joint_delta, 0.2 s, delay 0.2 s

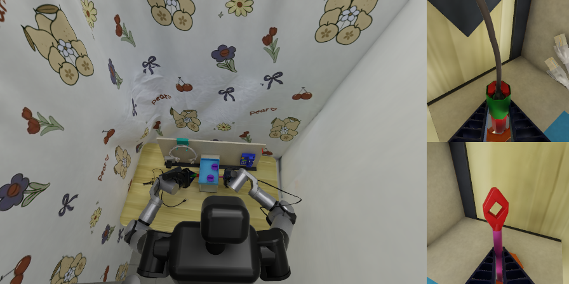R joints -45 -33 41 -99 -34 75 55, 460 -66 98, 43 15 -89, -90 3 -43, 9. L joints -21 34 -16 -99 48 56 -13, 470 132 89, 54 -41 -74, 80 -2 59, 26. Camera -82 22 1413, 52 -1 -85, 2 -100 2

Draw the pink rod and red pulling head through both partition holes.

R577602370497580569383491 L500500500500500499500474
